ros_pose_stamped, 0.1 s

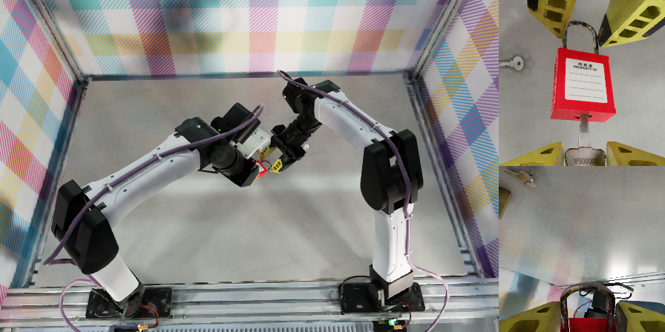R 318 -40 138, -26 59 -76, -78 -60 -20, 29. L 262 21 188, 24 -32 -92, -68 -73 8, 22. Camera -174 22 948, 51 -1 -86, -2 -100 0
right_pose: {position: {x: 0.3183, y: -0.0400, z: 0.1377}, orientation: {x: -0.857, y: 0.385, z: 0.256, w: 0.229}}
right_gripper: {position: 0.0293}
left_pose: {position: {x: 0.2616, y: 0.0212, z: 0.1878}, orientation: {x: 0.914, y: -0.353, z: 0.171, w: 0.107}}
left_gripper: {position: 0.0216}

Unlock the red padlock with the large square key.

right_pose: {position: {x: 0.3165, y: -0.0376, z: 0.1400}, orientation: {x: -0.856, y: 0.381, z: 0.260, w: 0.235}}
right_gripper: {position: 0.0000}
left_pose: {position: {x: 0.2683, y: 0.0145, z: 0.1822}, orientation: {x: 0.911, y: -0.356, z: 0.174, w: 0.111}}
left_gripper: {position: 0.0107}
